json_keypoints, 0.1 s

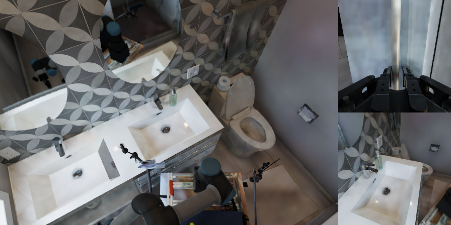R -290 689 -110, 77 35 -53, 46 28 84, 17. Camera -411 242 1472, 53 0 -85, 1 -100 0
{"arm": {"points": [-382.9, 647.1, -45.6, -298.8, 683.4, -125.3, -281.7, 693.7, -93.8]}}

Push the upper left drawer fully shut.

{"arm": {"points": [-365.7, 657.2, -43.1, -281.4, 693.8, -122.4, -264.4, 703.9, -90.9]}}
